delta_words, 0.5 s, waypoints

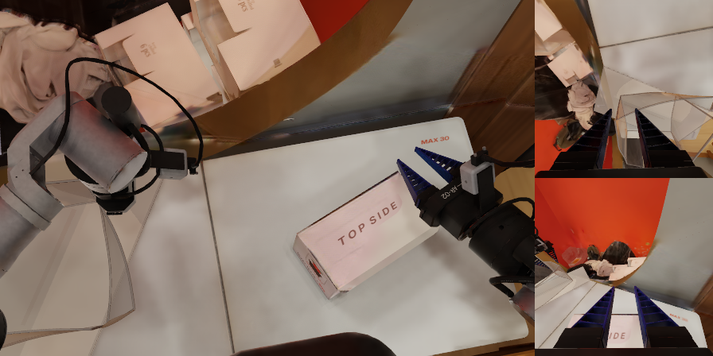R 225 905 329, -60 24 76, 80 14 58, 37. L -235 958 301, -4 99 11, 7 11 -99, 44. Camera 1168, 0 95 31, 100 0 0

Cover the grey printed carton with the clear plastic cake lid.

R left 32 up 20 near 40 tipnear 21 cw 15 tipleft 21 close 1 L left 90 up 13 away 24 tipnear 4 ccw 2 tipleft 18 open 1
